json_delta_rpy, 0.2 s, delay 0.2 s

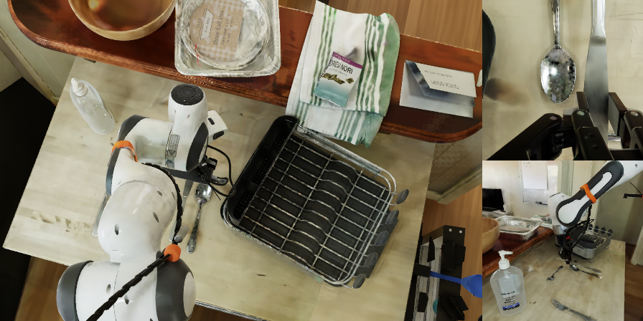R 572 111 79, -26 -1 -97, 3 100 -2, 21. Camera 221 -96 1518, 28 6 -96, 22 -98 0

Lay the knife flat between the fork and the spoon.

{"arm": {"position": {"x": -7.8, "y": 6.2, "z": -10.7}, "rotation": {"roll": 0.0, "pitch": 0.1, "yaw": 0.6}, "grip": 0.00}}
